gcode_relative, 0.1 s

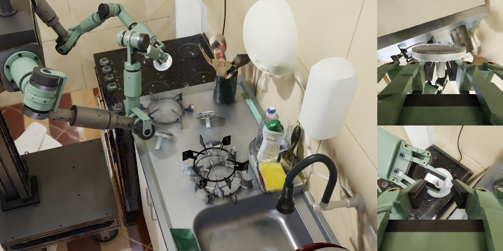R 486 -71 139, 49 48 -73, 70 -71 0, 45. L 502 -49 103, 36 -90 -24, 88 24 42, 21. Camera 147 -1614 1430, 20 65 -74, 96 -29 0

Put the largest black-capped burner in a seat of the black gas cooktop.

T1 G91 G1 X-3.3 Y-17.1 Z9.3 A0.7 B1.7 C-0.9 S45.3
T2 G91 G1 X-1.1 Y0.1 Z0.2 A0.9 B-2.6 C-1.0 S0.0
